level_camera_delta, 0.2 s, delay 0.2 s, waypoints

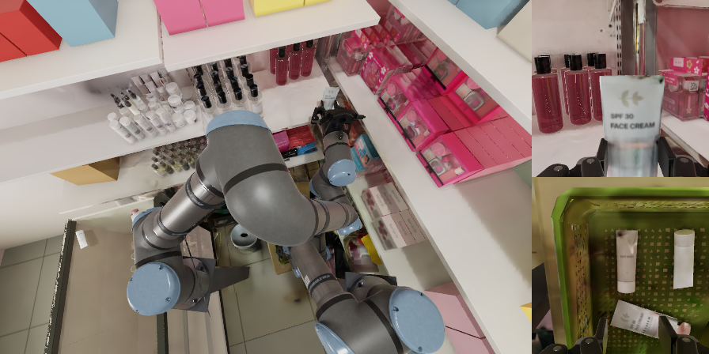R 110 1437 115, 15 99 5, -25 -1 97, 49. L 197 558 543, 3 11 99, 100 2 -3, 46. Camera 650, -5 91 41, 100 6 0

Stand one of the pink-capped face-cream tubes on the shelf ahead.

R501503500499499501501 L514516568504495498460
